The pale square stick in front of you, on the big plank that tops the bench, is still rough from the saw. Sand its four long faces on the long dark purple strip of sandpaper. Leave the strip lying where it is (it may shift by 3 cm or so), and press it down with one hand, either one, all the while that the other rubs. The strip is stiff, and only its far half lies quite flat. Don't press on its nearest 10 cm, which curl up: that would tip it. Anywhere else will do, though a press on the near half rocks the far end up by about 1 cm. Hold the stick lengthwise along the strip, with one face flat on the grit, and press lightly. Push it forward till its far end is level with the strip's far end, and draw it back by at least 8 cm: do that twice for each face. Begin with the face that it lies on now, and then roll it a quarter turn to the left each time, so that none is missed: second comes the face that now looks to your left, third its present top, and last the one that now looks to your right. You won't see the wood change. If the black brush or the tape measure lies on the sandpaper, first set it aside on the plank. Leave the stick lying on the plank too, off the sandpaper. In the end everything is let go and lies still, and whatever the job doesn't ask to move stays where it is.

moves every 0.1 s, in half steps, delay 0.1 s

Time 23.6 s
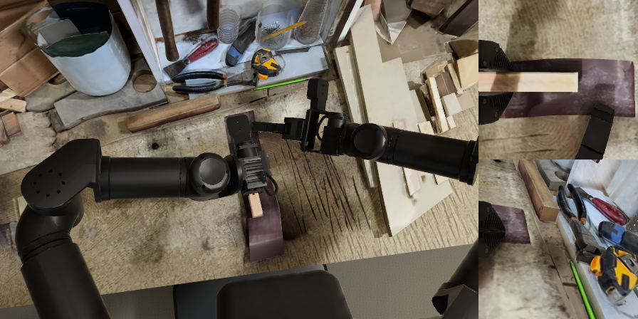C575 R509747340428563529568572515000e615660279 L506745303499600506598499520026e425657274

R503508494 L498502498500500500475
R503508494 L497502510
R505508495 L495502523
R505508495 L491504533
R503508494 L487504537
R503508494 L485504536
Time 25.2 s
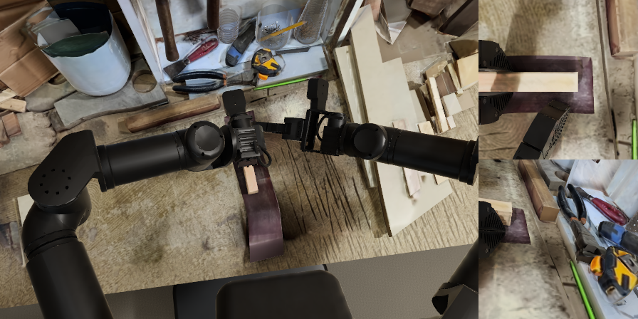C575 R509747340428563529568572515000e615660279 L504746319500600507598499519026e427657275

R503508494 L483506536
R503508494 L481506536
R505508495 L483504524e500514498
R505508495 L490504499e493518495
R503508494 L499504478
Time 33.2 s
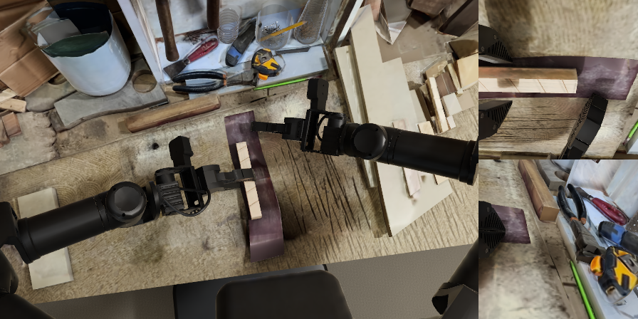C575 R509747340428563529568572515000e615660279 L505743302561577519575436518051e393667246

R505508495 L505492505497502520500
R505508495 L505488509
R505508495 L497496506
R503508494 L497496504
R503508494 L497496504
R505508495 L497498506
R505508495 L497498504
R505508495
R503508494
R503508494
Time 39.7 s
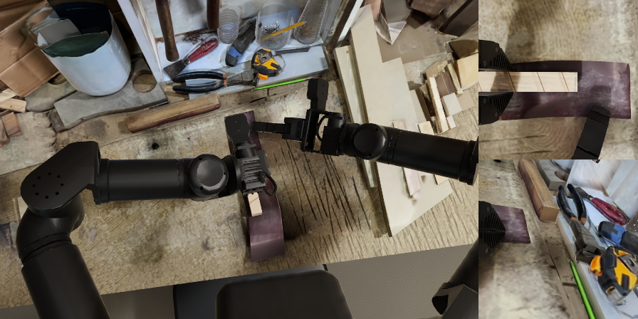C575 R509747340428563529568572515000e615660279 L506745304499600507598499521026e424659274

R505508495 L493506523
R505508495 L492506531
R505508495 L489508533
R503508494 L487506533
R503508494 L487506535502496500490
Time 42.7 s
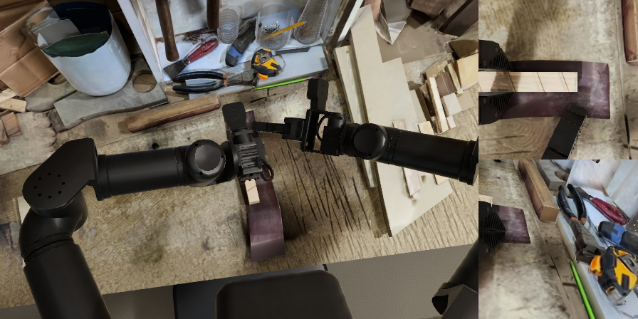C575 R509747340428563529568572515000e615660279 L504745311499600508598499522026e424660274

R505508495 L508506461e500494500
R505508495 L507506463496502499490e500492502
R505508495 L505506464
R503508494 L504506470
R503508494 L503502478500502484490
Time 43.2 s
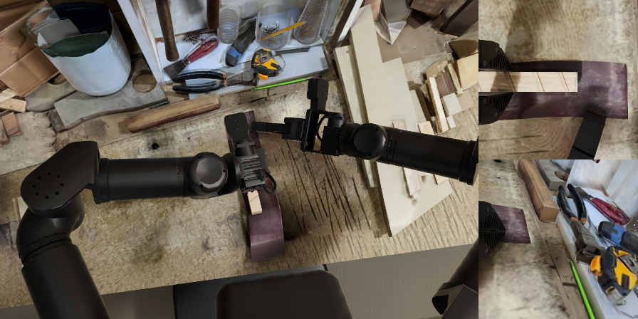C575 R509747340428563529568572515000e615660279 L506745305499600508598499521026e422659273

R505508495 L500498488504500468490
R505508495 L497496492505498462490
R505508495 L501494492506500460490
R503508494 L501494492506500460490
R503508494 L501496496507498463490
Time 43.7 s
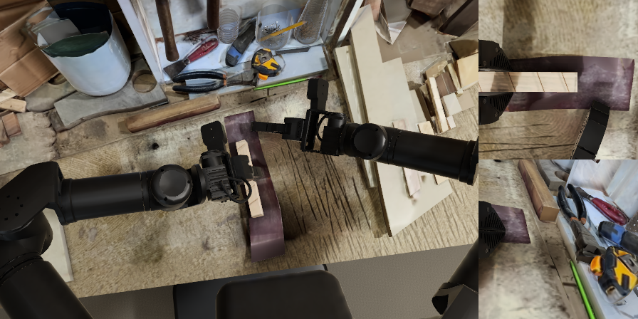C575 R509747340428563529568572515000e615660279 L506744303529595513593468521026e407662263

R505508495 L501500496507498463490
R505508495 L501502494505500462490
R505508495 L499504496505500462504
R503508494 L498508498507498463500
R503508494 L496512497505498464490
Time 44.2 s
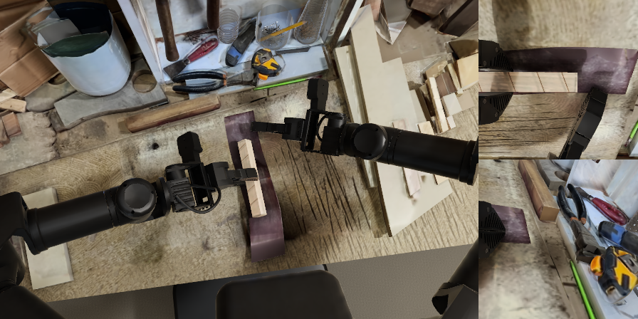C575 R509747340428563529568572515000e615660279 L508742303561576520575436517026e396666249

R505508495 L497514495505498464490
R505508495 L494516499507498467504
R503508494 L493520495504498470500
R503508494 L494510497500498484514
R505508495 L496502499498498498512
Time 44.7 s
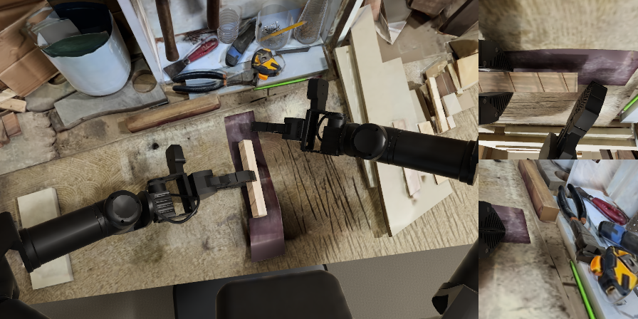C575 R509747340428563529568572515000e615660279 L508744303581553524552415513027e392671242

R505508495 L496486499496500514524
R505508495 L492478499494500525518
R503508494 L494472503497502522512
R503508494 L499482504496502526500
R505508495 L502496502495502534500
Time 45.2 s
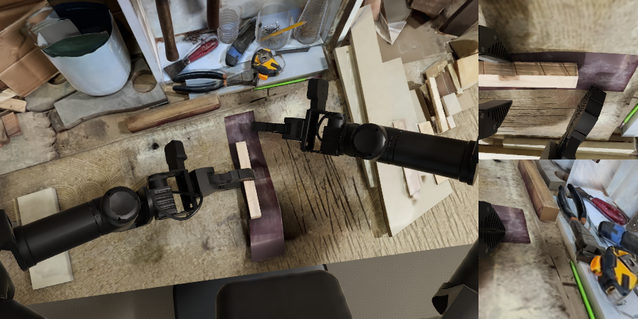C575 R509747340428563529568572515000e615660279 L505742302571567522565426517051e392668243

R505508495 L510494499495504536500
R505508495 L506496501493502535500
R503508494 L508492503497502520500
R503508494 L506492503
R505508495
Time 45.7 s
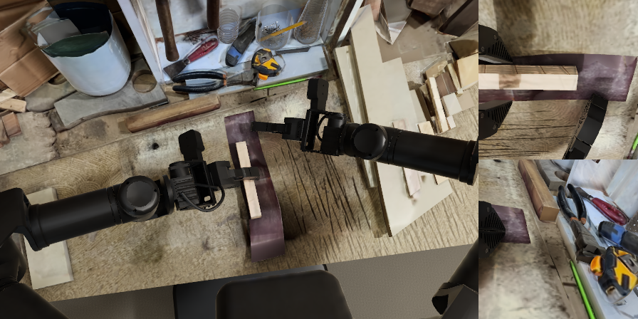C575 R509747340428563529568572515000e615660279 L505742302551584517582446519051e398665252

R505508495
R505508495
R503508494
R503508494
R505508495
R505508495
R505508495
R503508494
R503508494
R505508495
R505508495 L500504500496500516500
R505508495 L500506500493500533500
R503508494 L508502503495502536500
R503508494 L505502505495502536500
R505508495 L503506505493500537500
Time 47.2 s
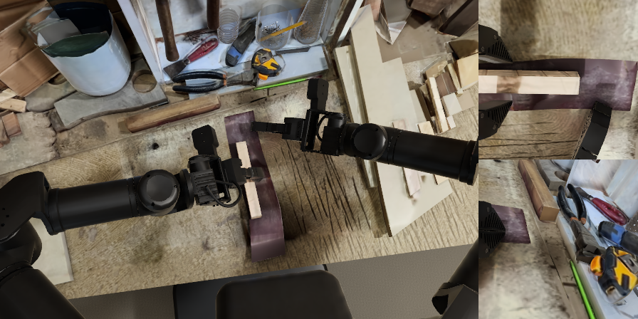C575 R509747340428563529568572515000e615660279 L505743302531594512592467521051e405663261

R505508495 L505506505493500537500
R505508495 L503508505493502535500
R503508494 L503508506494502531500
R503508494 L501504506498500518460
R505508495 L501502506501498504460
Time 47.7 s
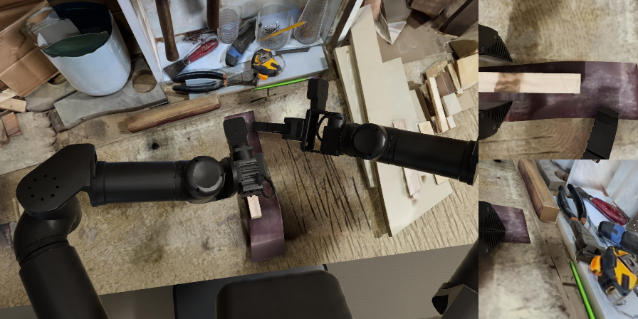C575 R509747340428563529568572515000e615660279 L506745302501600506598498521047e422660273

R505508495 L495502503500498500460
R505508495 L498502502500500500475
R503508494 L498502502500500500475
R503508494 L500502502500500500475
R505508495 L496502512
R505508495 L495504523
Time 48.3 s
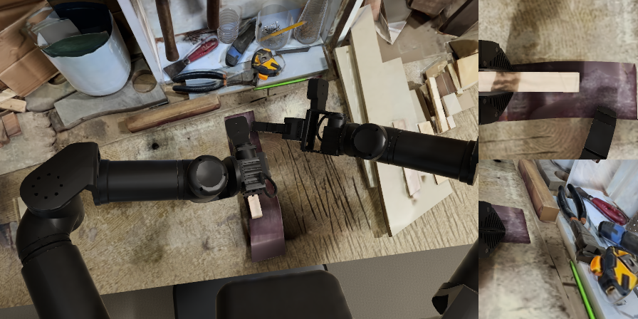C575 R509747340428563529568572515000e615660279 L506745302500600506598499521026e423659273

R505508495 L494504531
R503508494 L491504533502498502490
R503508494 L491506533
R505508495 L492506531
R505508495 L490506531
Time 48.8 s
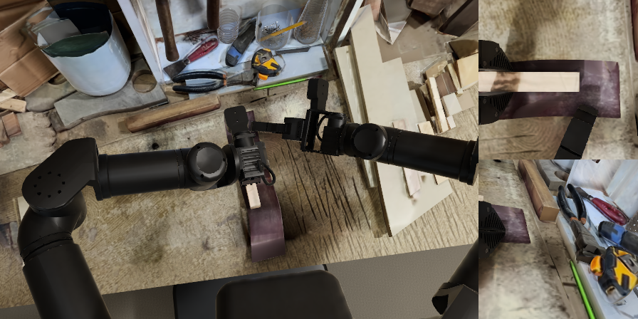C575 R509747340428563529568572515000e615660279 L505745309499600506598500521026e425659274

R505508495 L490506531502498500490
R503508494 L491506523
R503508494 L491506523
R505508495 L490506529
R505508495 L489506533
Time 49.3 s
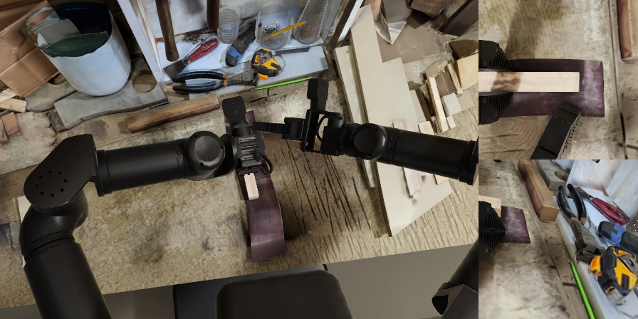C575 R509747340428563529568572515000e615660279 L504745315500600507598499521026e426658275

R505508495 L488506531502498502490
R503508494 L488506531
R503508494 L490506531
R505508495 L489506533
R505508495 L487506533502500500490
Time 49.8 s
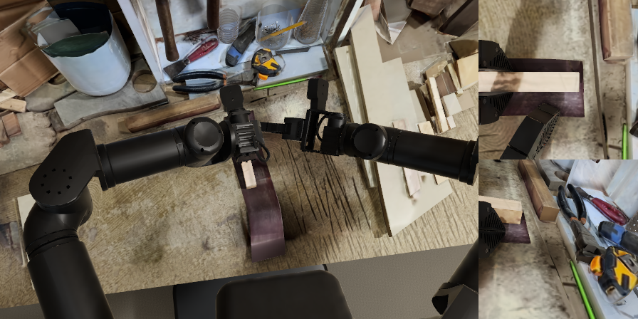C575 R509747340428563529568572515000e615660279 L502746323499600508598499521026e428658276

R505508495 L489506521
R503508494 L494506497
R503508494 L501506478e491516495
R505508495 L502504468e489518492
R505508495 L510506461
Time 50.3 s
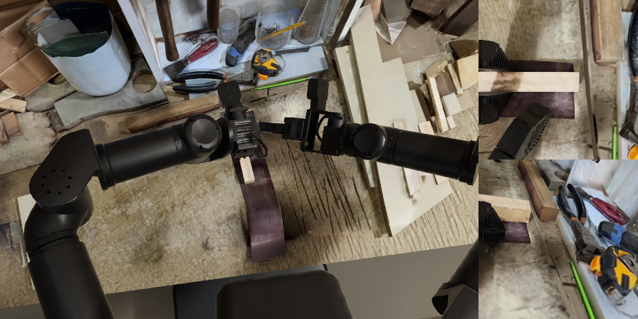C575 R509747340428563529568572515000e615660279 L501746324499600510598499522026e427658275

R503508494 L511506461
R503508494 L510506461496502499490
R505508495 L508506461
R505508495 L508506461
R503508494 L506508471
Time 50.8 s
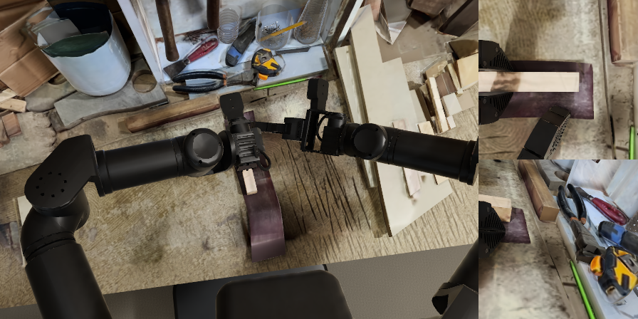C575 R509747340428563529568572515000e615660279 L503745317499600509598499522026e425660274

R503508494 L506506471
R505508495 L507506467496500499490
R505508495 L508506461
R503508494 L508506461
R503508494 L508506459e500494502
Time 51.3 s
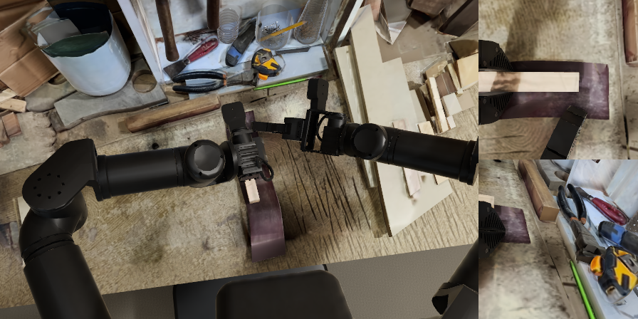C575 R509747340428563529568572515000e615660279 L504745311499600508597499523026e424660274

R505508495 L508506461496502501490e502492502
R505508495 L506506458494504501490
R503508494 L508506459
R503508494 L504506468
R505508495 L499506492
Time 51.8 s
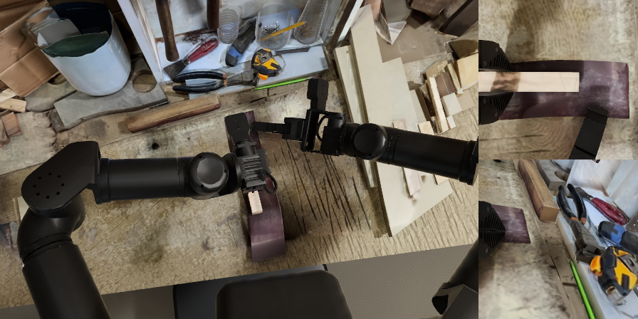C575 R509747340428563529568572515000e615660279 L506745304499600507598499522026e424660274

R505508495 L494508511
R503508494 L493508523
R503508494 L492506531502498500490
R505508495 L489508533
R505508495 L487508533
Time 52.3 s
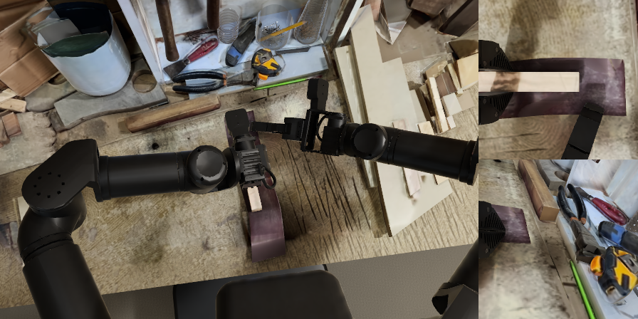C575 R509747340428563529568572515000e615660279 L506745307500600506598499520026e424659274

R503508494 L485508534
R503508494 L485508534
R505508495 L489506523
R505508495 L489506523502498502490
R503508494 L488506527
